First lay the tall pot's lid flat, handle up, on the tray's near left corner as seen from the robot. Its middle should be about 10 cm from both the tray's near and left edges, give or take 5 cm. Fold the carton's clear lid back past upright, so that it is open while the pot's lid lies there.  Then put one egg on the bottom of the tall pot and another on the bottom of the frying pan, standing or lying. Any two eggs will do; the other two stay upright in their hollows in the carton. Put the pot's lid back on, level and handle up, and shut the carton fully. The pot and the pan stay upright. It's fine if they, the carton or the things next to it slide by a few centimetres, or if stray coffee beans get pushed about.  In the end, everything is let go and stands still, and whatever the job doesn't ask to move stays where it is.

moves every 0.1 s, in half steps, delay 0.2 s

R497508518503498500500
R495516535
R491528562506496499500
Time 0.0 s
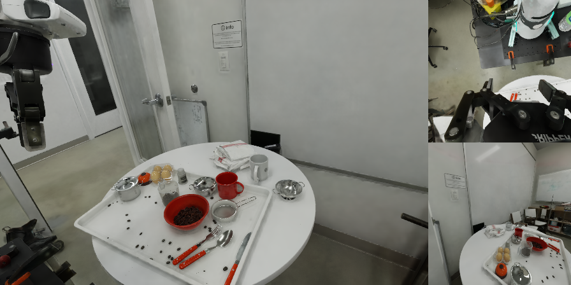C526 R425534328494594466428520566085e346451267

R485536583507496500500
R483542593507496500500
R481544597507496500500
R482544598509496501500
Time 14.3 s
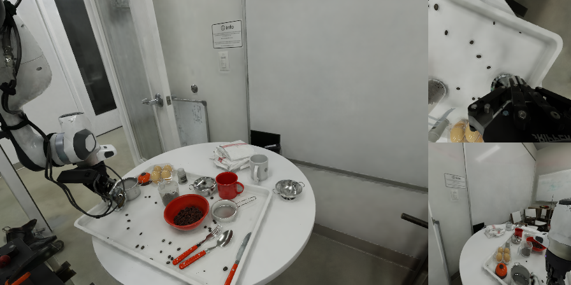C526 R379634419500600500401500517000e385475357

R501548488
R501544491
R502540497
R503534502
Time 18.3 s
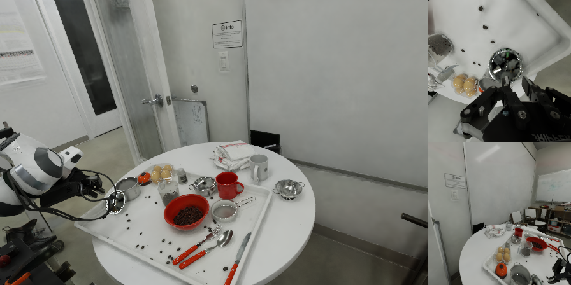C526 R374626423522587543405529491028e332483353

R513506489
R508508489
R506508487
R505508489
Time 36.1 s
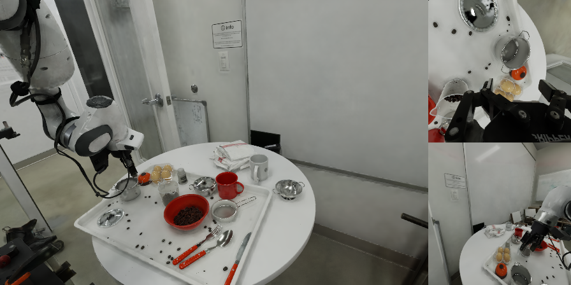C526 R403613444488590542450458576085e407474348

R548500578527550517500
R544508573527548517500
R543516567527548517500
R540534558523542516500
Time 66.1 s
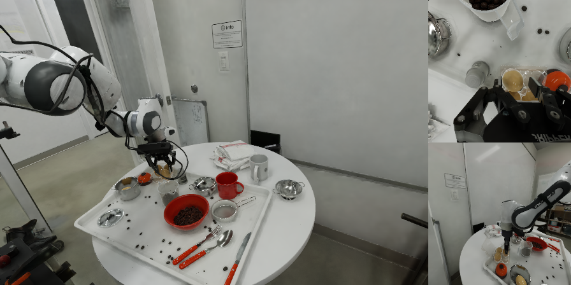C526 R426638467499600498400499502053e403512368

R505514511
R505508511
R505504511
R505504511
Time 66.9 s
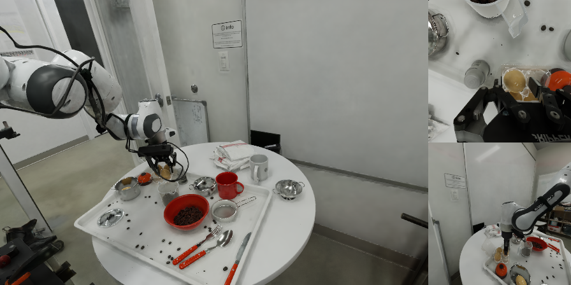C526 R426640468500600500400500502053e403514368

hold
hold
hold
hold
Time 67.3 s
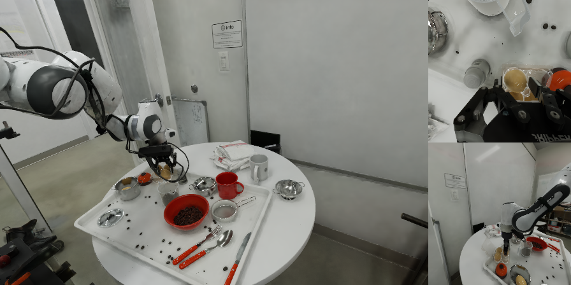C526 R426640468500600500400500502053e403514368

R500500500499500502460
R500500500499500502460
R500500500499500502460
R498500499499500502460
R498500499499500502460
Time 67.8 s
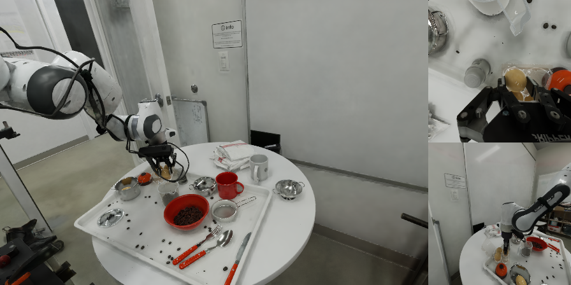C526 R427640468500600501400500502040e403514368

R497500498499500502460
R497500498499500502460
hold
hold
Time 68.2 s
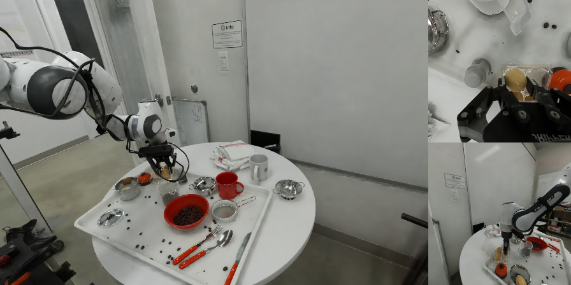C526 R427640468500600500400500502040e403514368

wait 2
R498494499
R497490500
R497480498
R498470496
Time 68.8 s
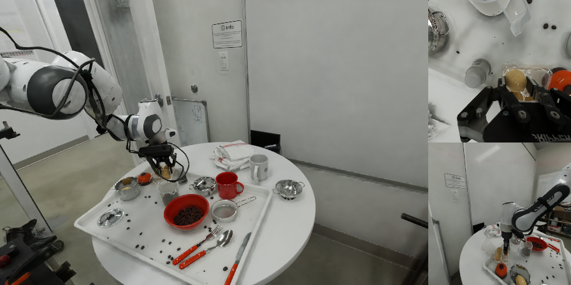C526 R427640468500600500400500502040e403514368

R497454490
R498438486
R496412482
R493390478
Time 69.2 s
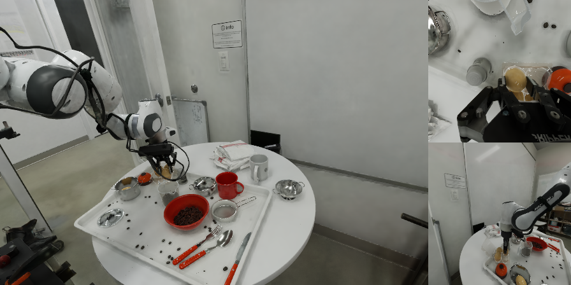C526 R427638469501600501400501502040e403512368

R503366465
R514350453
R533380433498506503490
R547416413498508503490
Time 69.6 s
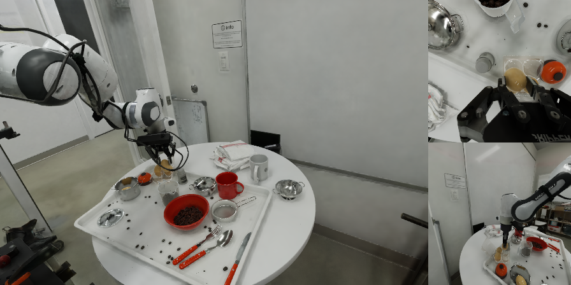C526 R429623470501600501400501503040e404503366

R555450402498510503490
R537476416498508503490
R538486422499508502490
R539488427502508501490
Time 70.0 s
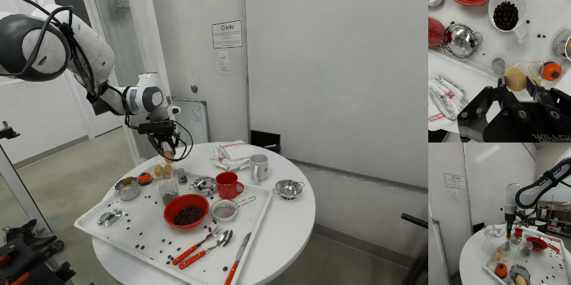C526 R439613461501600499400501508040e407493360

R549488424503508502490
R541486436504506501490
R546484432504506501490
R550484430503508500490
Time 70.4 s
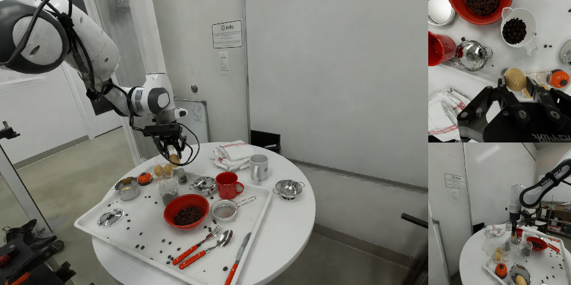C526 R446614453500600498401500512040e411490357

R554484423504510498490
R542484437504508498490
R545486434504508498490
R549486431503508500490
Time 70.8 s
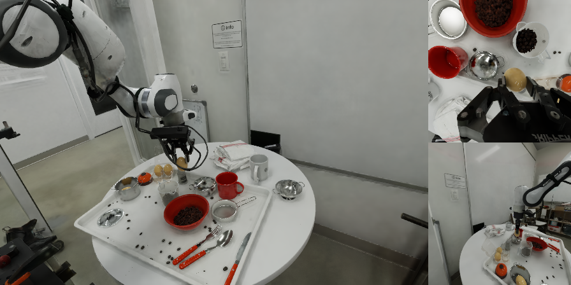C526 R455614445500600498401500517040e414488353

R556486424504508498490
R544486438506506499490
R546486435506506499490
R549486431504508498490
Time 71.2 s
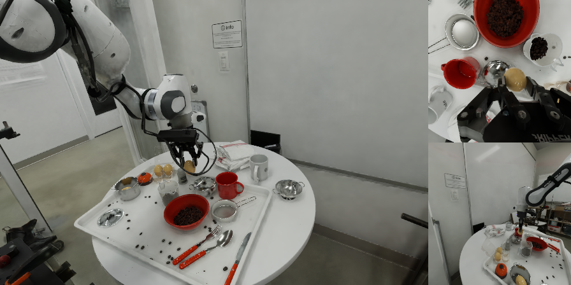C526 R464614437499600498402500522040e417486349

R555486426504510498490
R541486438504506498490
R542488437504506498490
R546492435504508498490
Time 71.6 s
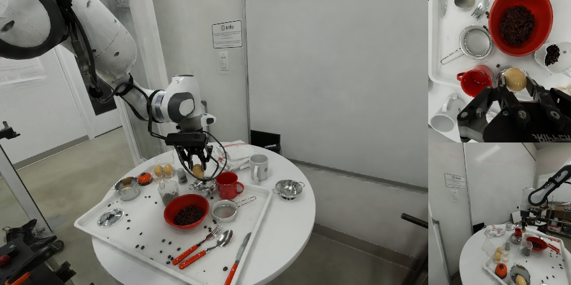C526 R473615429499600498403500526040e420485346

R550494433504508498490
R549498434504506498490
R542502441
R530504450
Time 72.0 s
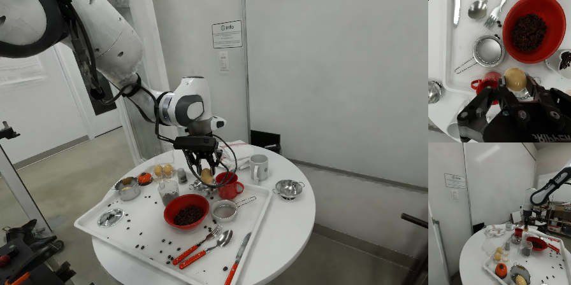C526 R481616421499600498405500530040e423484343

R523506460
R515506469
R513506475
R511508478
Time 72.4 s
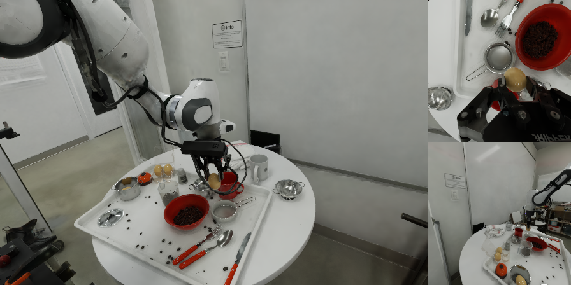C526 R487617415499600498405500531040e425485340

R511508481
R510510483
R510510483
R509508484
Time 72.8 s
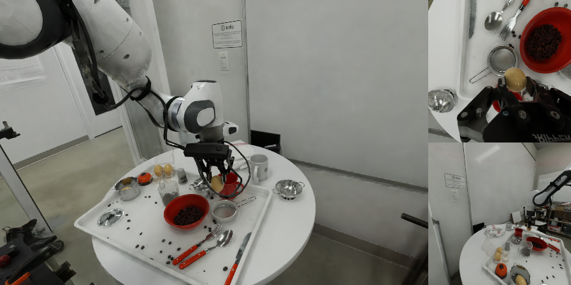C526 R488618413499600498405500530040e426485340

R506506487
R504502491
R502500494
R501500496
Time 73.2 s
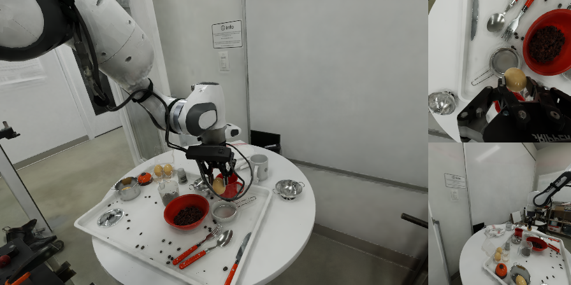C526 R490619411499600498405500530040e427485339

R501500496
R499500494
R497498493
R497496493
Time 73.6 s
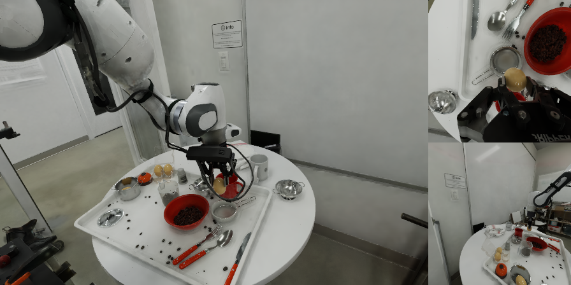C526 R490619411500600499405500530040e427486339

R496494495
R497492498
R497490498
R497492498
